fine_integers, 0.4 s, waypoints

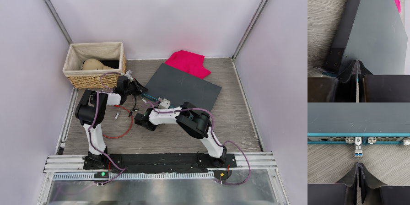R 280 -36 34, 77 -46 -44, -51 -86 0, 0. L 442 79 57, 65 -62 -43, -8 -63 77, 0. Camera -174 6 951, 50 2 -87, -1 -100 -3
28027,-3584,3427,23679,-6546,14717,0,44189,7868,5724,21051,2880,8355,0

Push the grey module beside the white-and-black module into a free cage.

28511,-3858,3624,23557,-6653,14821,0,44072,7957,5346,21254,2995,8261,0
